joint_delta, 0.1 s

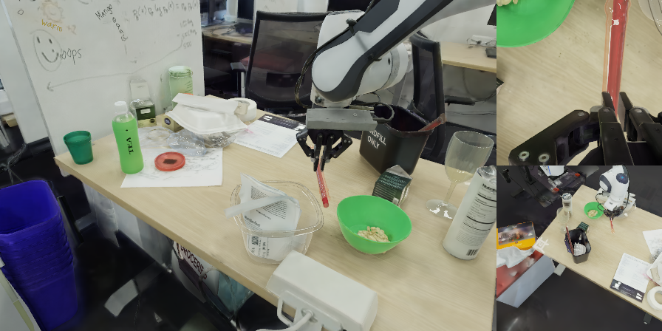R joints -4 42 -1 -97 2 139 35, 673 -60 114, 1 0 -100, 67 74 1, 11. Camera 268 498 533, 65 -54 -54, -62 -78 2

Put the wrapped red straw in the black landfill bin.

R504472495468501499514500
